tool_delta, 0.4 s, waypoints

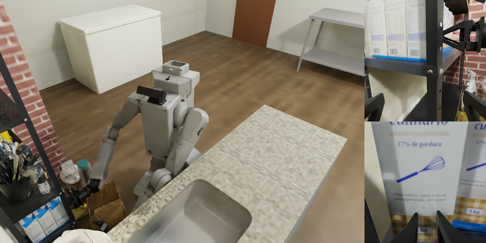R -714 1337 884, -63 -2 -77, -77 0 63, 21. L -552 1410 787, -94 -21 28, 28 1 96, 89. Base. Camera 1402, 0 61 80, 100 0 0

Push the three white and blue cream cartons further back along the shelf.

R499499517500500500499 L500500500500500500501
